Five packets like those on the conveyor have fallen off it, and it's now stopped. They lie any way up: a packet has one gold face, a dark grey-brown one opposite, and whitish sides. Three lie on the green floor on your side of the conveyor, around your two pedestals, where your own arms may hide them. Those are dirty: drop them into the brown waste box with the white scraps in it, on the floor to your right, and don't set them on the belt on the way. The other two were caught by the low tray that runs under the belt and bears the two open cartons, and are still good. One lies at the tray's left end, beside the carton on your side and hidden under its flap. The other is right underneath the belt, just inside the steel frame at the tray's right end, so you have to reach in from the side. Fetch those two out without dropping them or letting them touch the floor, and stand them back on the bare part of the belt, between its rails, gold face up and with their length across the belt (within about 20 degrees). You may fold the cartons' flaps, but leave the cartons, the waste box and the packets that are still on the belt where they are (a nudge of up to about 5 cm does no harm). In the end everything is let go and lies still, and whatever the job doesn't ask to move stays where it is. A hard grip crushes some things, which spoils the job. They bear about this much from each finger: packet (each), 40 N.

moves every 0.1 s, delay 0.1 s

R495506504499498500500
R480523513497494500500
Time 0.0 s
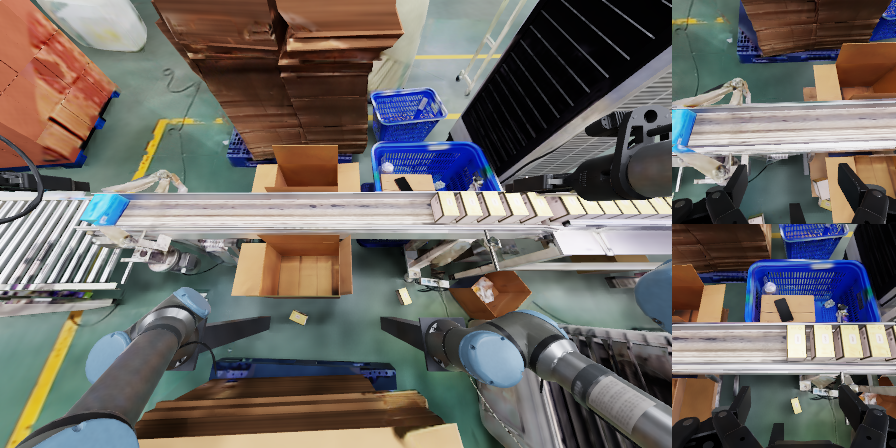C566 R609596314500589545600500501088 L343594315501588547600500499088

R458549525493488500500
R435576531490482500500
R418600528486476499500
R407620514484472499500
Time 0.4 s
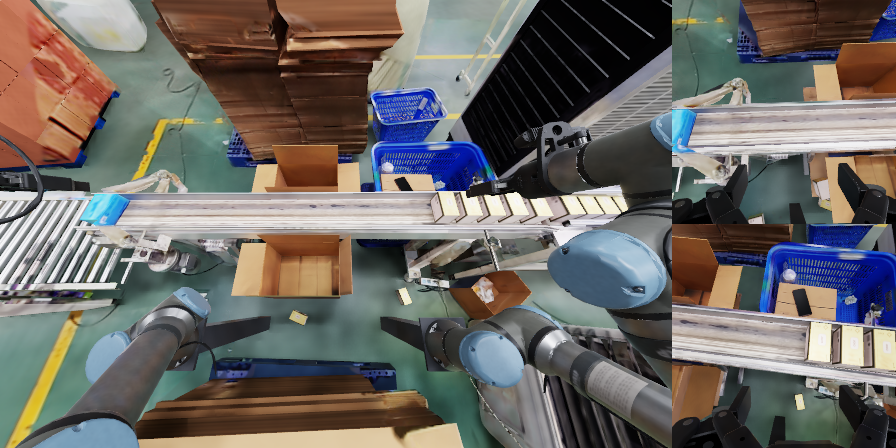C566 R593615323493593536599500517088 L343594315501588547600500499088

R439582503489481499500
R440589487489480499500
R437602470487477499500
R444592471488479499500
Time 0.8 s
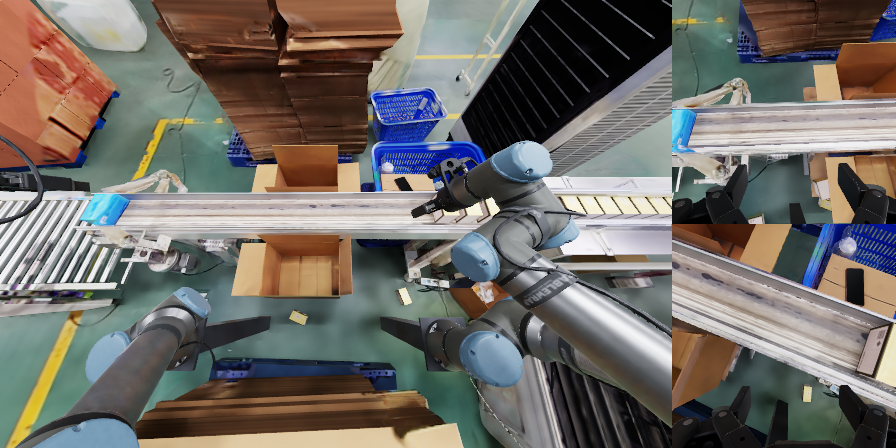C566 R568650323487598518590504543088 L343594315501588547600500499088

R455587458488479499500
R462591442487477498500
R468582446488480498500
R482569441488482498500
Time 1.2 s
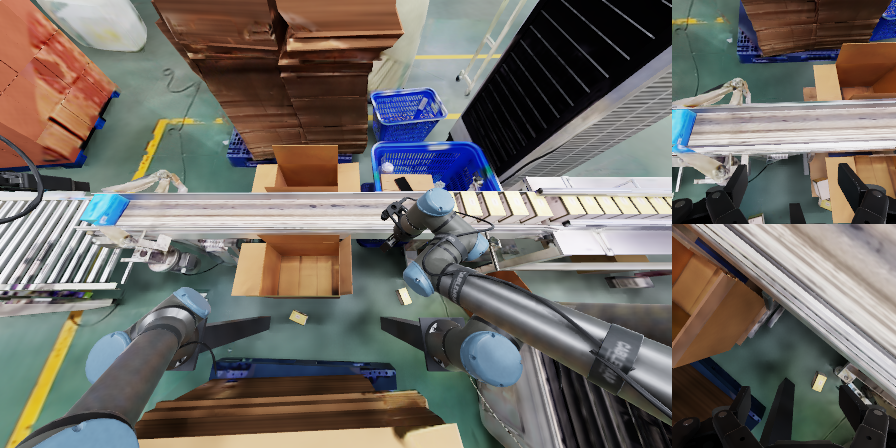C566 R550686305487599497574511566088 L343594315501588547600500499088

R491565435488481498500
R498579413485475496500
R507557426488480497500
R512539443491485498500
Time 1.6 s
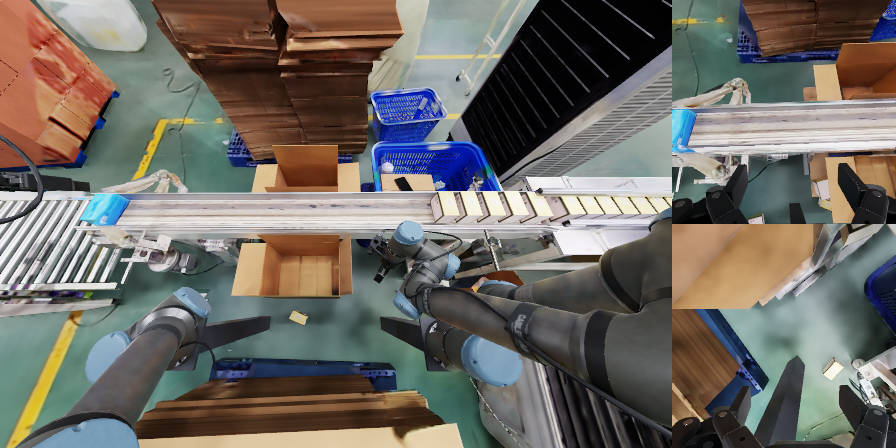C566 R547710281493598479556521580088 L343594315501588547600500499088

R509522465494491499500
R505509485497496499500
R501502497
hold
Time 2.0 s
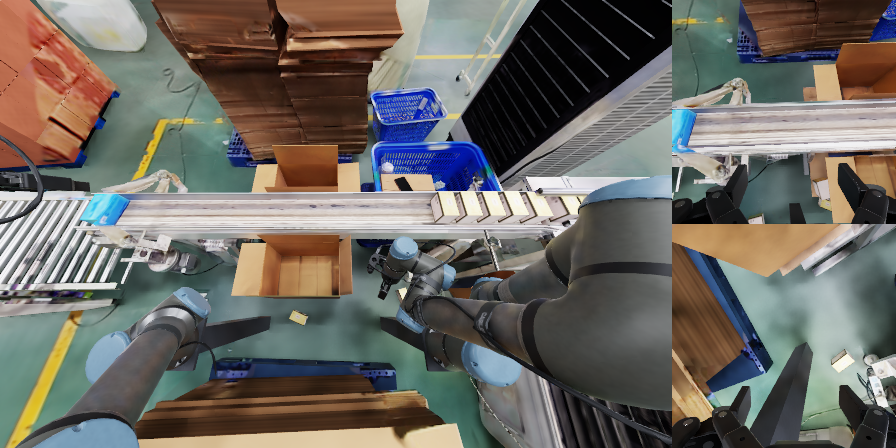C566 R550718269498596472547526584088 L343594315501588547600500499088

hold
hold
R498502501
R494506504500499502500
R488514507501499504500
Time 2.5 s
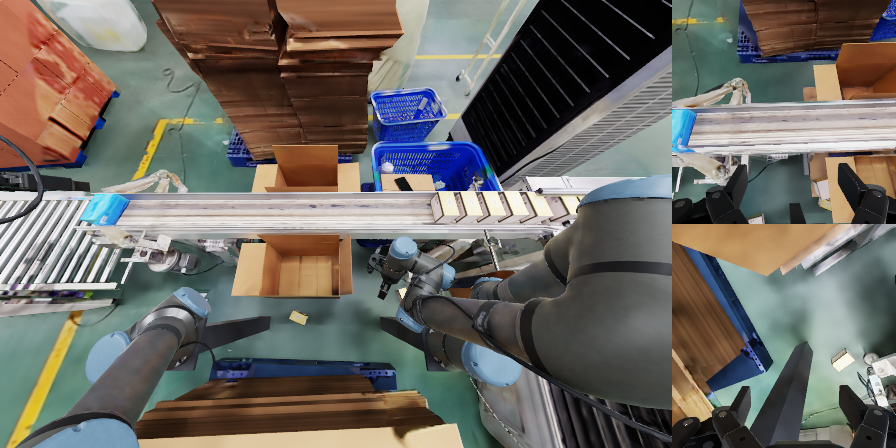C566 R550718269498596472547526584088 L343594315501588547600500499088

R482522511501499506500
R479530513501499507500
R477537516501498508500
R479544515501497508500
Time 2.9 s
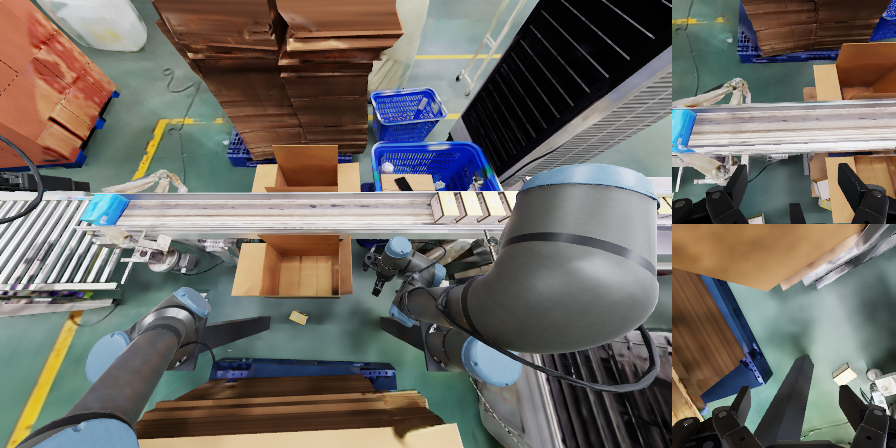C566 R543726273491596473544528585088 L343594315501588547600500499088

R481550514502497509500
R485555512502497510500
R490557508502497510500
R496557504502497510500
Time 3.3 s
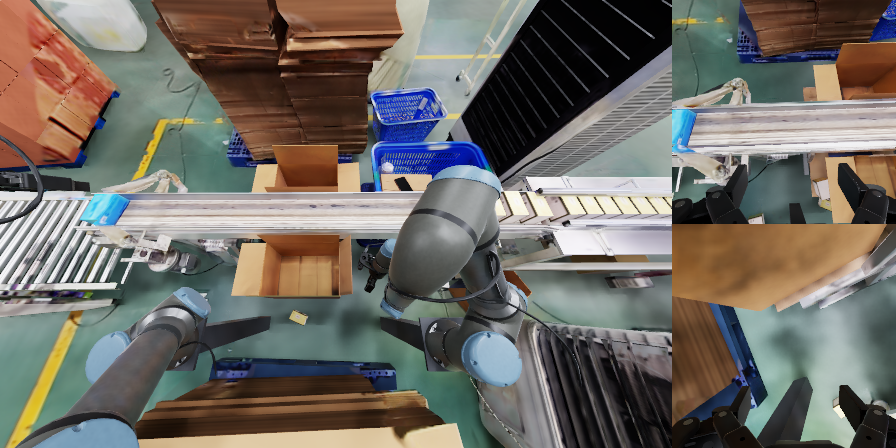C566 R537745278481595475537531587088 L343594315501588547600500499088

R502555500503497509500
R507552496503497509500
R510547493503497508500
R512540490502498507500
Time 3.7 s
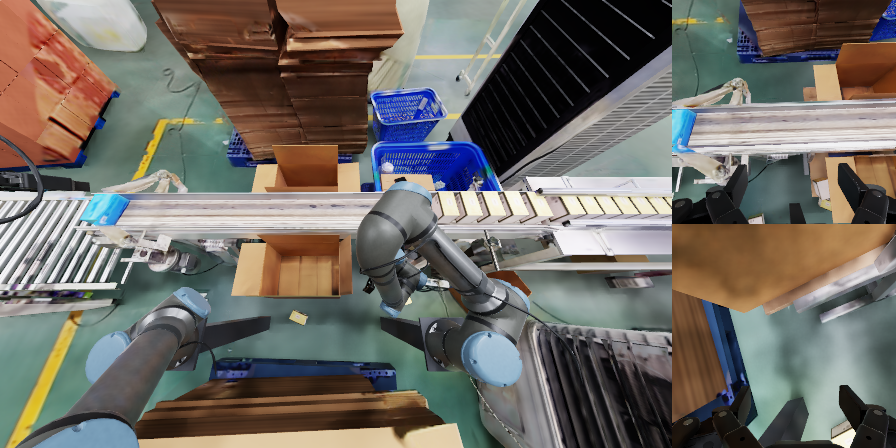C566 R537764278471593477530532590088 L343594315501588547600500499088

R512533490502498506500
R510524491502499505500
R507514495502499503500
R503506498
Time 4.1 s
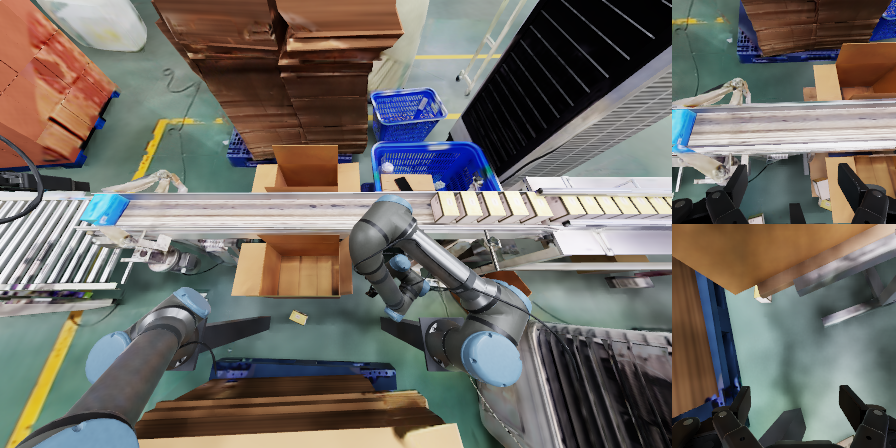C566 R541775274464591479526532591088 L343594315501588547600500499088

hold
hold
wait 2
R494501508501501503500
R480503531505504510500
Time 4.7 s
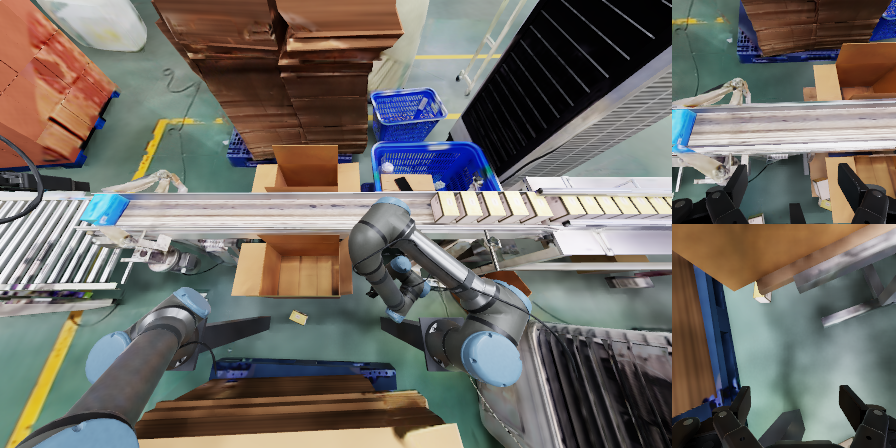C566 R542776274464591479526531592088 L343594315501588547600500499088

R464504563511507520500
R457500592518510527500
R463492610524511530500
R477482615527512529500
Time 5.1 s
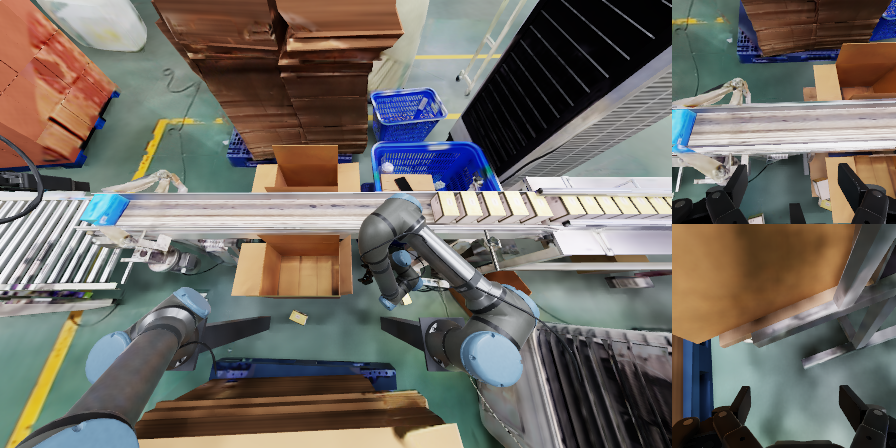C566 R529777298441580497527523593088 L343594315501588547600500499088

R494476606527510526500
R505476584523508520500
R509483553516505512500
R505492523507502505500
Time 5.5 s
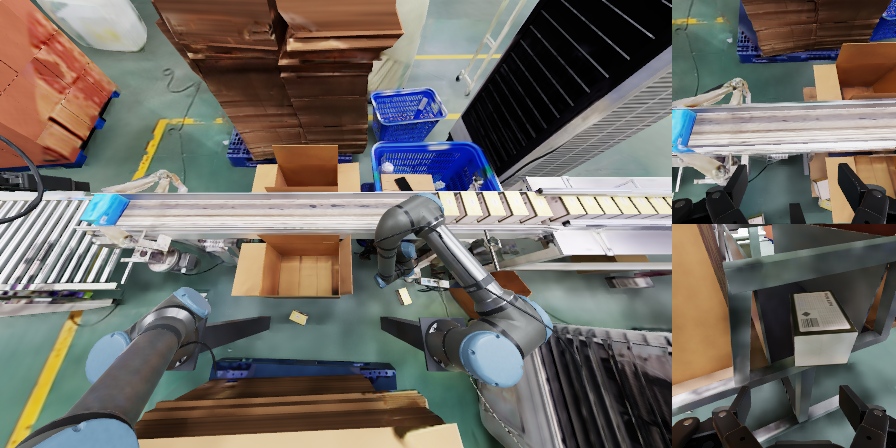C566 R526770332422557525534504594088 L343594315501588547600500499088

R502498505
hold
hold
hold
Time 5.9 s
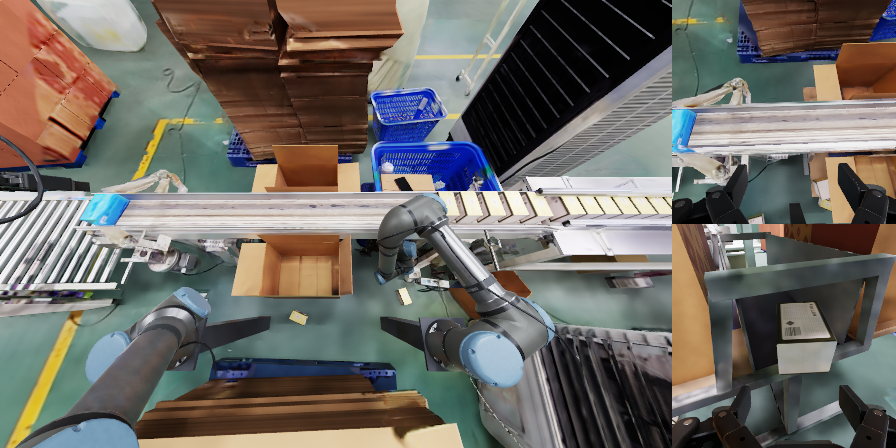C566 R527768337420552530535500594088 L343594315501588547600500499088

L499506502499501500500
L496522506497505500500
L493548511494511499500
L493575513491517499500
L497597511488522498500
L504613505487526497500
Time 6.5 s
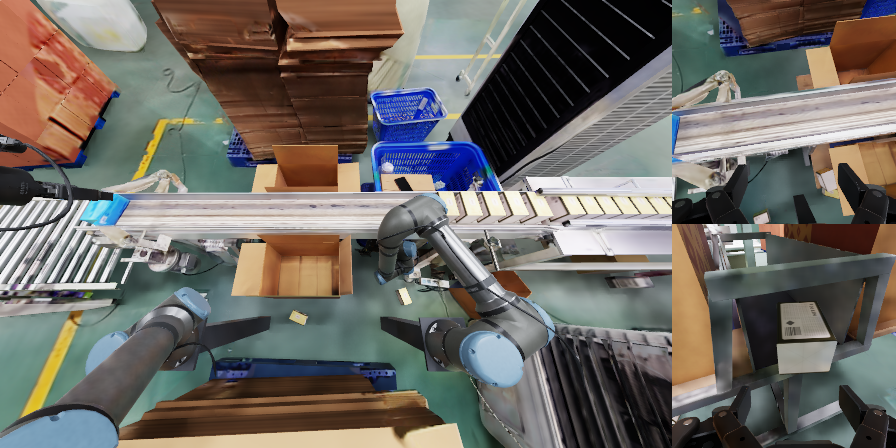C566 R527768337420552530535500594088 L341612318508591540599499484088

L513624495486529495500
L524629482487531493500
L535628468487533492500
L544620455488533490500
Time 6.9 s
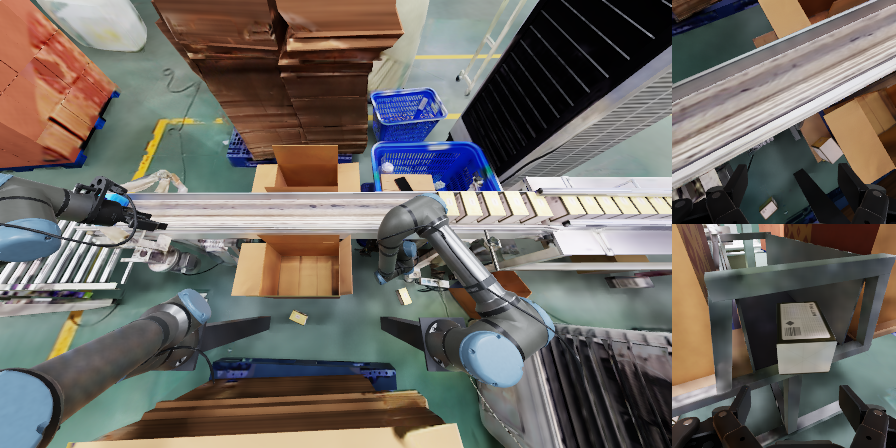C566 R527768337420552530535500594088 L346657315525595518586487451088

L550606445489532489500
L552589438491529488500
L550571437493526489500
L544554442495521490500
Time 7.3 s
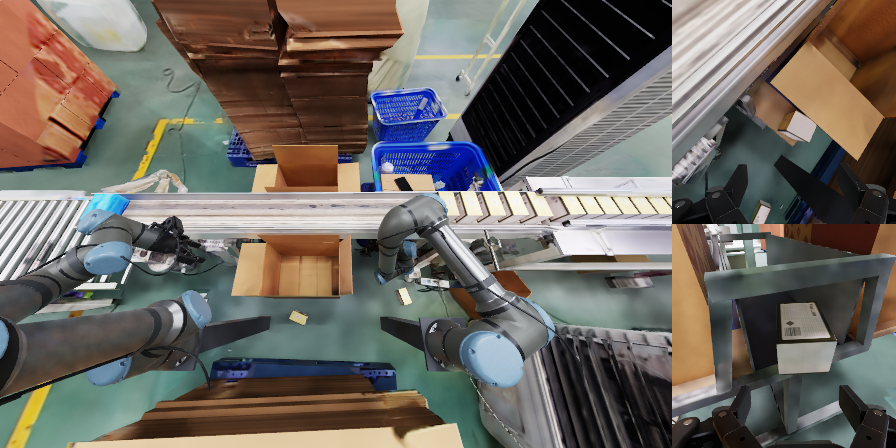C566 R527768338420552530535500594088 L364694296540592493558469425088

L535537454496516492500
L522521470497510494500
L510508486499505497500
L503502496
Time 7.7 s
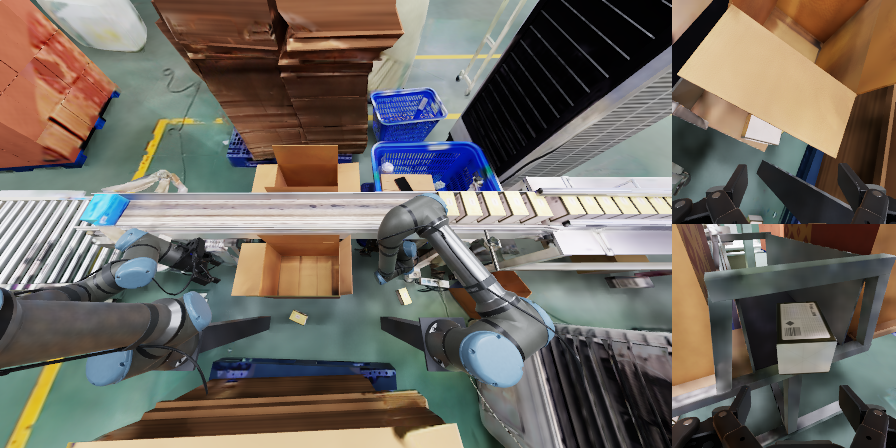C566 R527768338420552530535500594088 L375706281546587481540461417088

hold
hold
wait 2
L500502501501501499500
L501507505503503497500
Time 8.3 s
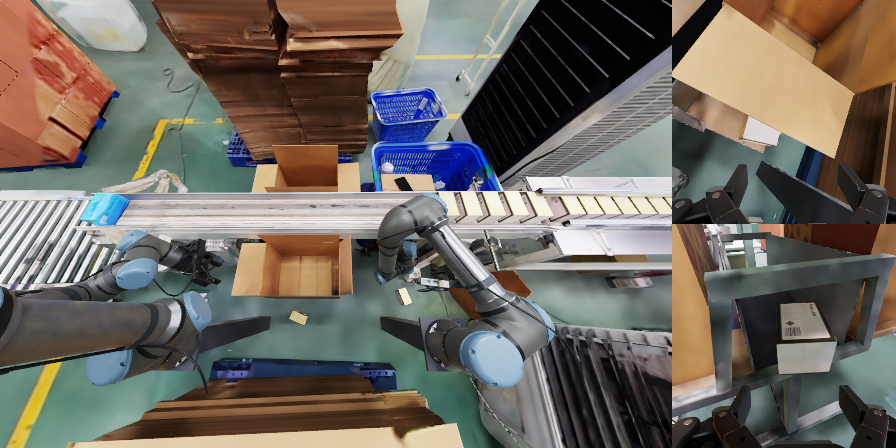C566 R527768338420552530535500594088 L376707280546587481539461417088

L502514511506507493500
L503521516510510489500
L502526519514512486500
L503530520516512486500
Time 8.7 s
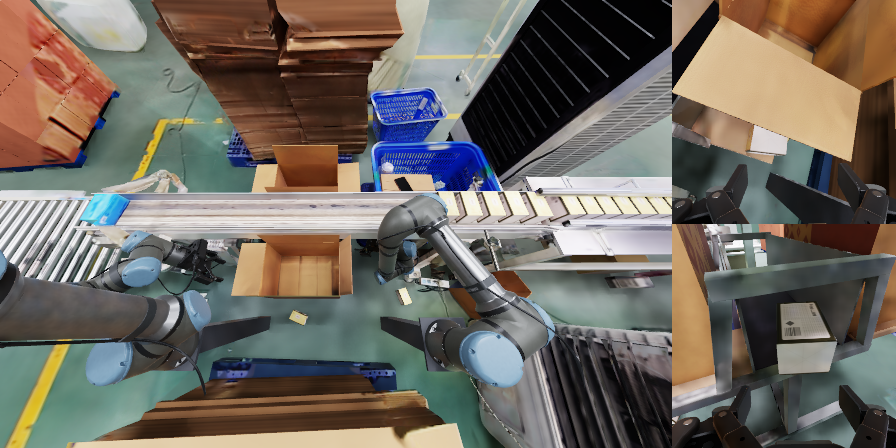C566 R527768338420552530535500594088 L377712284553584484528466410088

L504532520518512486500
L505532518519512487500
L505530515519511488500
L504526512517509490500
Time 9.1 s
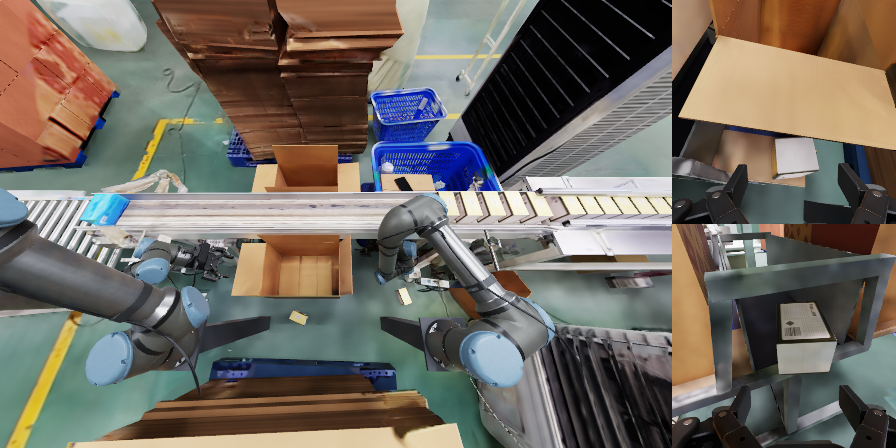C566 R527768338420552530535500594088 L378723291565576494509484402088

L504520509514506493500
L502513505509503495500
L501506502504501498500
hold
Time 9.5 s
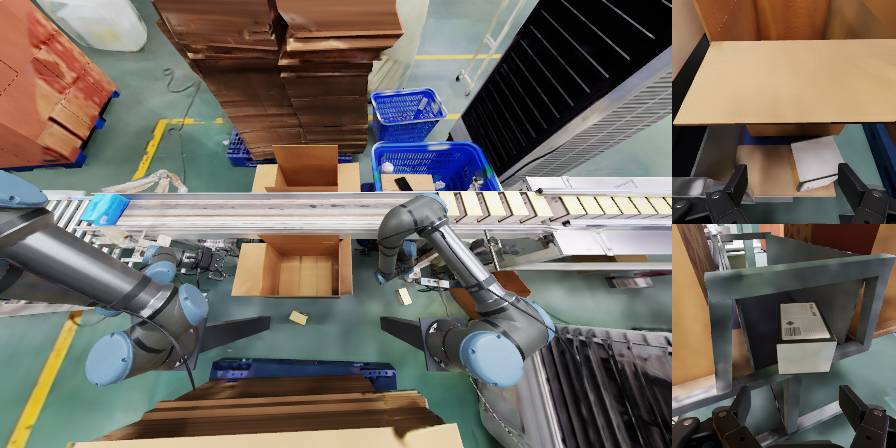C566 R527768338420552530535500594088 L380730294571571500501500400088

hold
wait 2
L506502500
L512503500
L517503500
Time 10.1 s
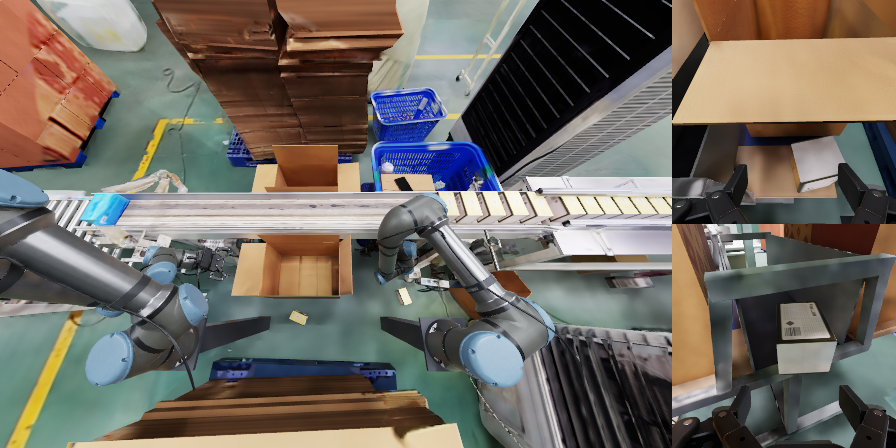C566 R527768338420552530535500594088 L380730294571571501501500400088

L517503499
L517503499
L518503499
L517503499
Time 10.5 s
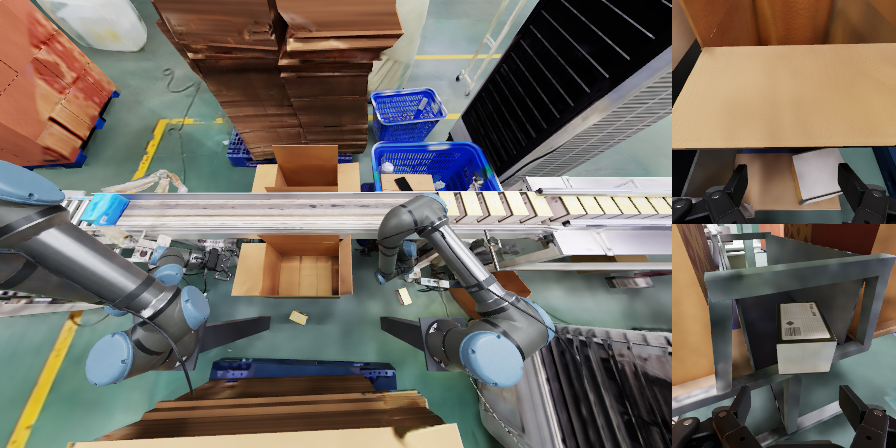C566 R527768338420552530535500594088 L386731294571571501501500400088

L513497500500499501500
L509490501
L506484502500498502500
L505483502500498502500
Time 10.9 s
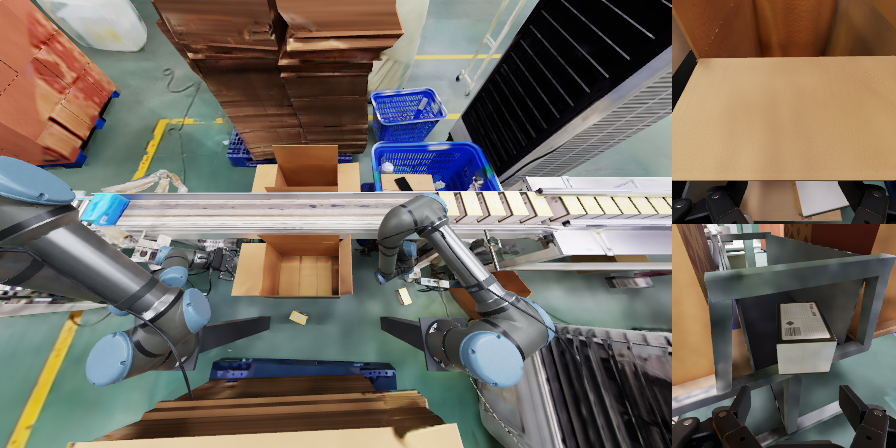C566 R527768338420552530535500594088 L391730295570572501502500400088

L505484502499497503500
L505484502500498502500
L503484502500498502500
L501483502500498502500
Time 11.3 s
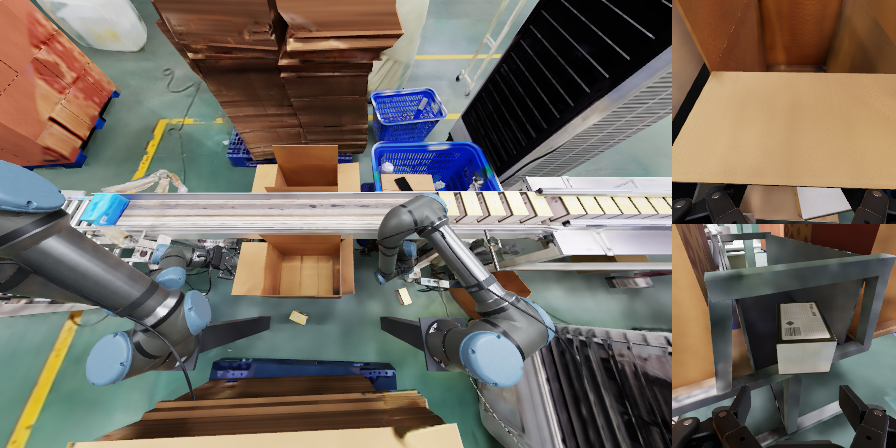C566 R527768338420552530535500594088 L392724295568574503505500400088

L499483502500498502500
L499483502500498502500
L499483501500498502500
L498483502500497503500
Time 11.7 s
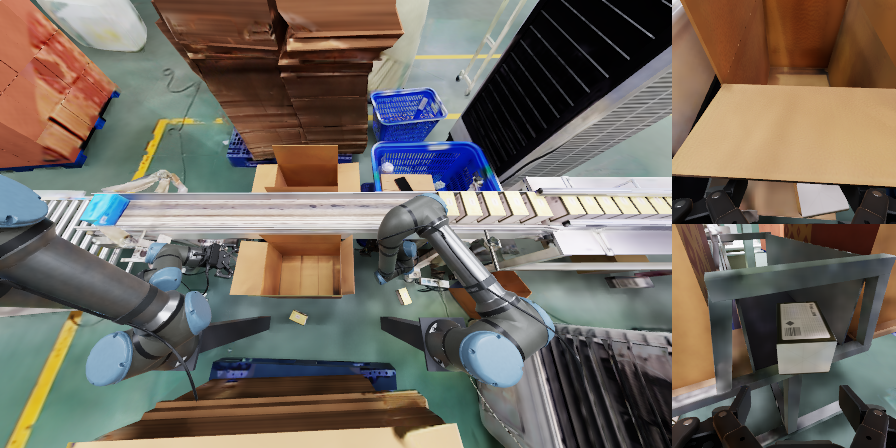C566 R527768338420552530535500594088 L392718296566575505507500400088

L499483501500498503500
L501484502500497503500
L503484502499496503500
L504484502499495504500
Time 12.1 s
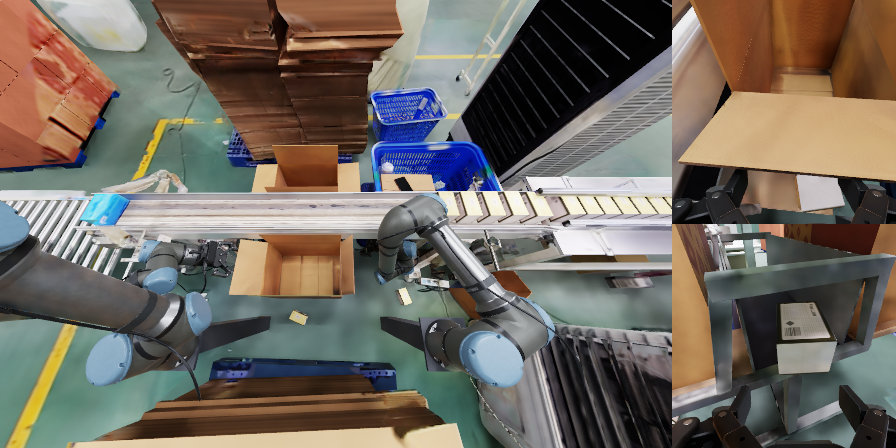C566 R527768338420552530535500594088 L392712297563577507511500401088

L505484502499496504500
L505484502499496504500
L505484502499496504500
L503488502500497503500
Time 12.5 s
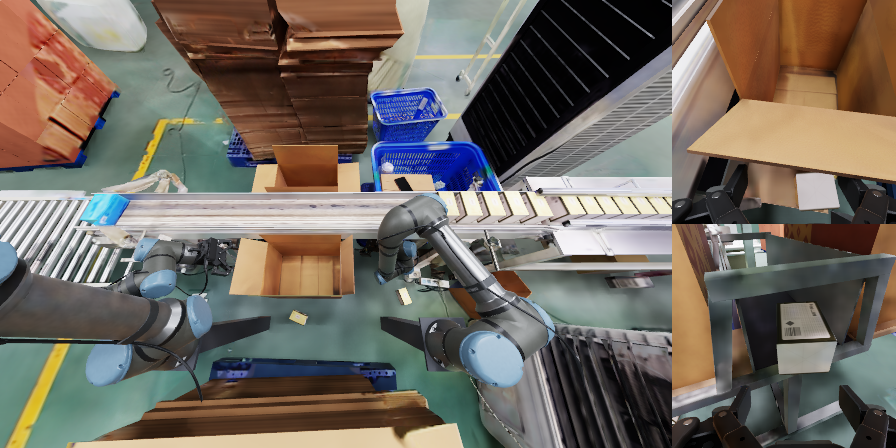C566 R527768338420552530535500594088 L393708297559580509516499401088

L506491501499496504500
L510493501498494505500
L513491502498493506500
L513491502499493506500
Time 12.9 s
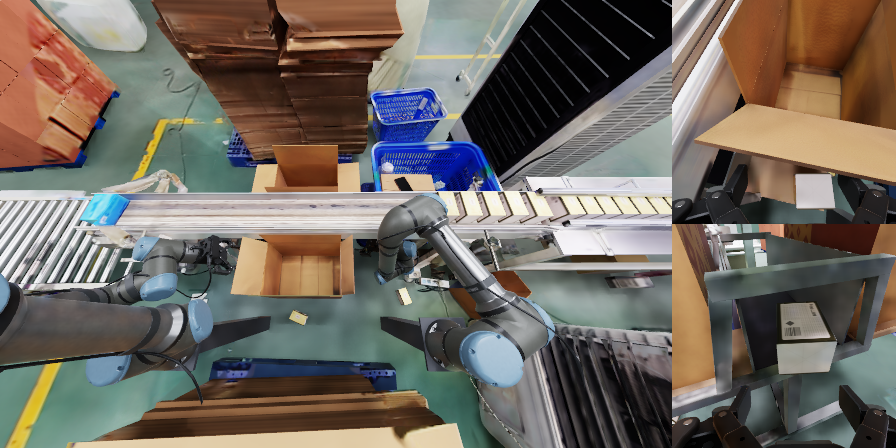C566 R527768338420552530535500594088 L396703298554584511523498403088

L511492501499494505500
R496501504 L511492501499494505500
R493502507501499501500 L510493501499495505500
R491503509 L510492503499495505500
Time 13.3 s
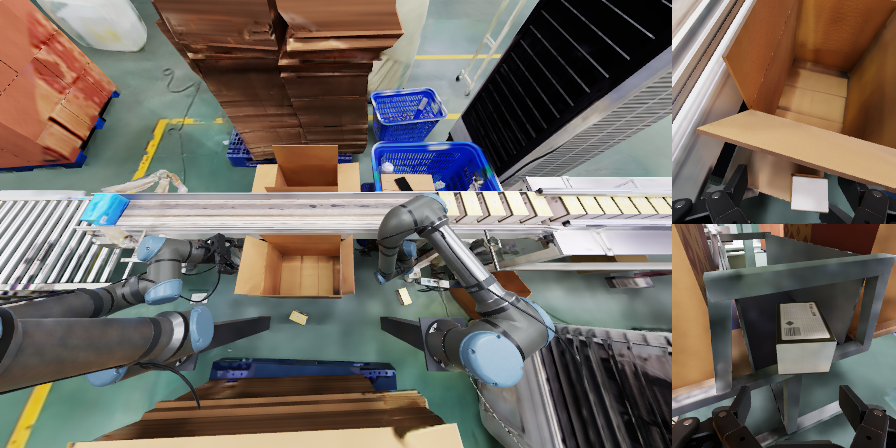C566 R527768338420552530535500594088 L400701299547587513530498405088

R492503507501498502500 L509493503499495504500
R494504505 L508494503499495504500
R494503505 L507494502499496504500
R495503504 L506495502500497503500
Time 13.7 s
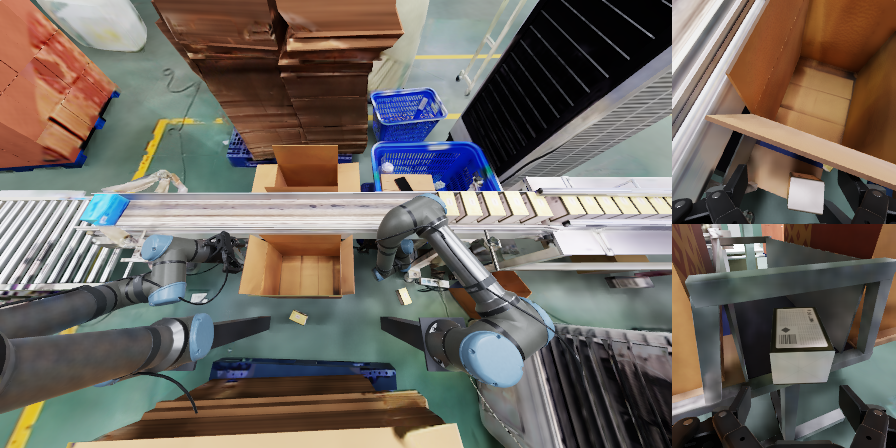C566 R524768341418550529534500594088 L404699299542590514536498407088

R495503504500499501500 L506495502500497502500
R495502503 L505496502500497502500
R496503503 L505496501499497503500
R497503502 L504496501500497503500
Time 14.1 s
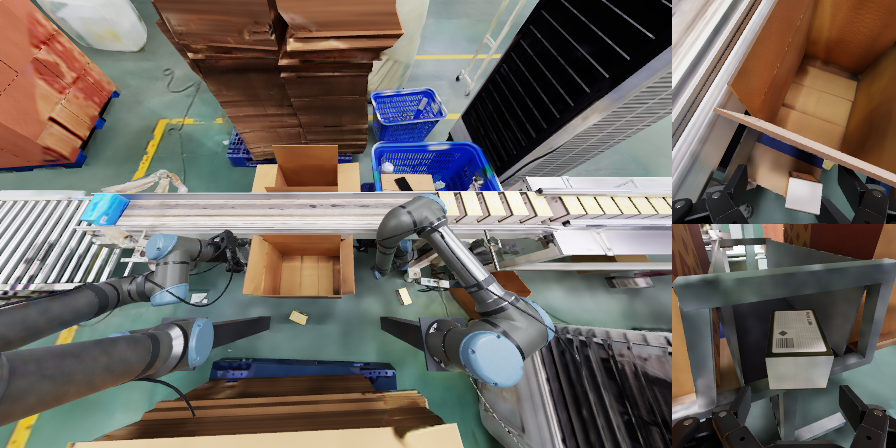C566 R522769343418549529533500594088 L406697300538591515540499408088

R497503503500499501500 L505497501500498502500
R497503502 L504497501500498501500
R497503502 L504497502500498501500
R498503501 L503497501
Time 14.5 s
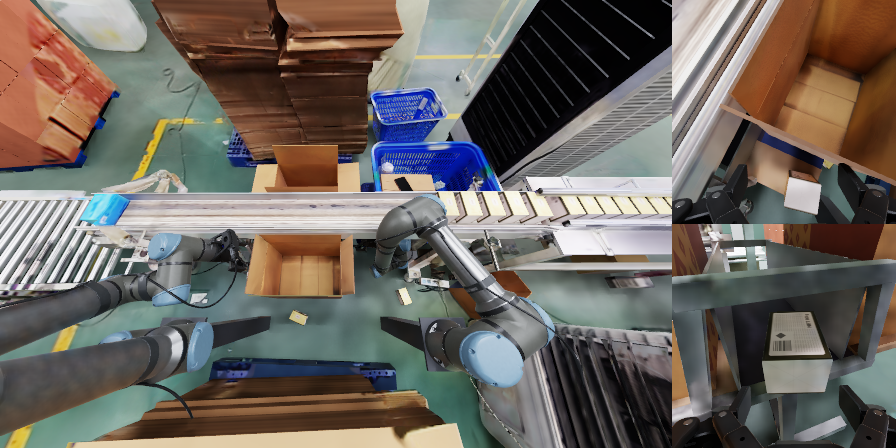C566 R521769344417548528532500595088 L407696300536592516542499409088

R498503500 L503497502500499502500
R498503500 L502497501
R498503500 L502498501499499502500
R498503501 L502498501
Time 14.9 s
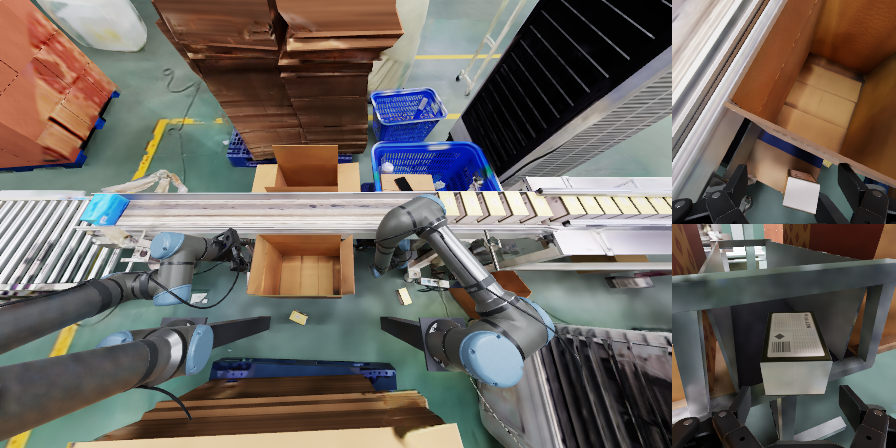C566 R520769345417548528532500595088 L408696300534593516544499410088

R498503501 L502498501500498501500
R498503501500499500500 L502498500
R498503500 L502498501500498501500
R498502500 L503498500
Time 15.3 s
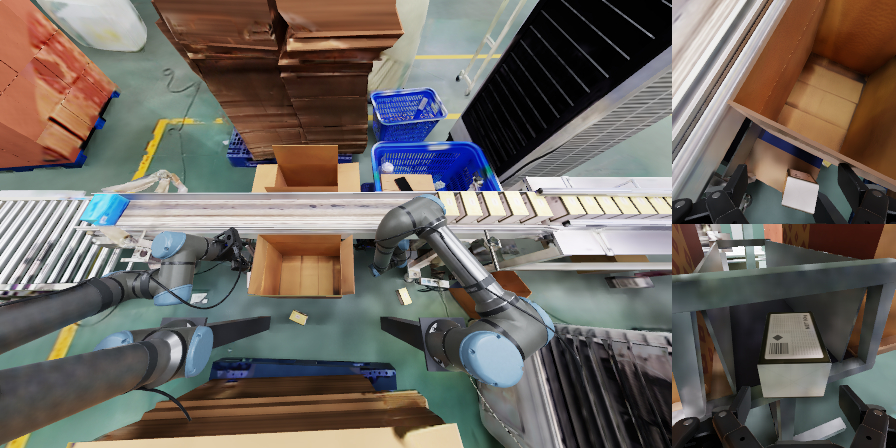C566 R519770346417548528532500595088 L409695300532593516546499411088

R499502500 L503497501500499501500
R498503501 L502498500500499501500
R498502501500500501500 L502497501
R498502500 L501498501
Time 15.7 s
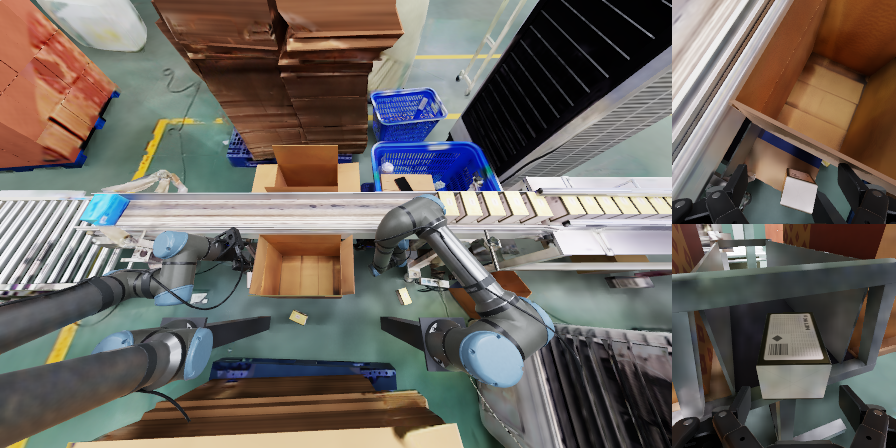C566 R519770346416547528531500595088 L410695300531594516547500412088

R500502499 L501498501
R500502499
R500502499
R500502498
hold
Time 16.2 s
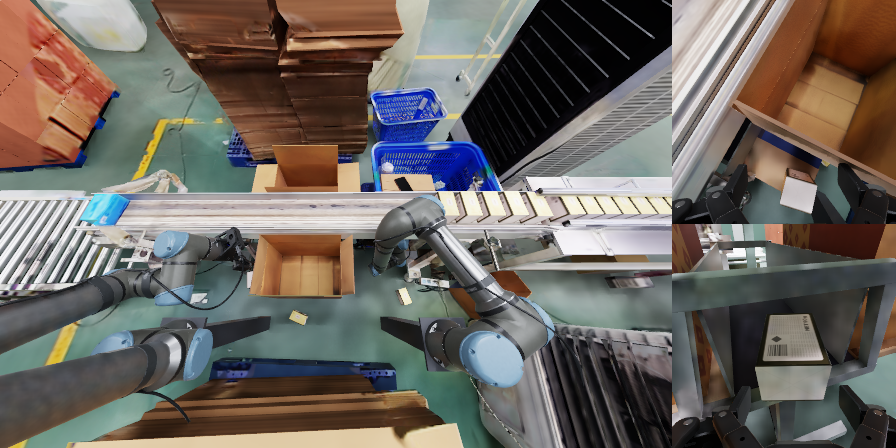C566 R518770346416547528531500595088 L410694300531594516547500412088

hold
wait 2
L483507495495491502500
L449523481486472505500
L422535464477455508500
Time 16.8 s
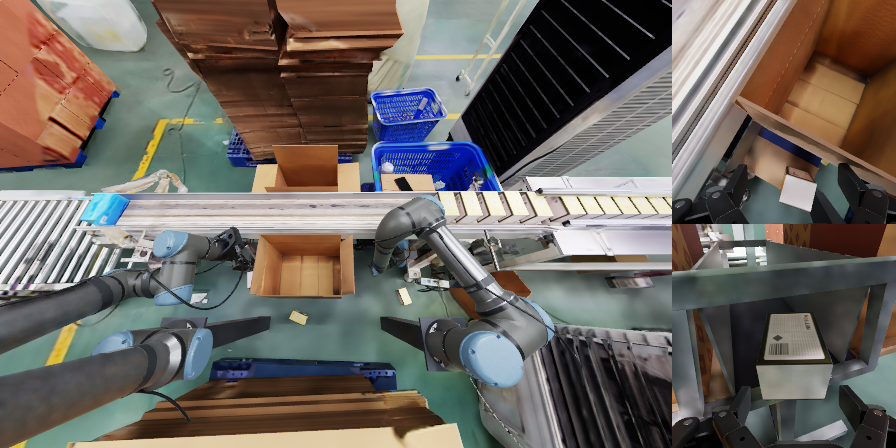C566 R518770346416547528531500595088 L407696299528595515553497415088

L431532461479458507500
L465516476489477504500
L491505491497494501500
hold
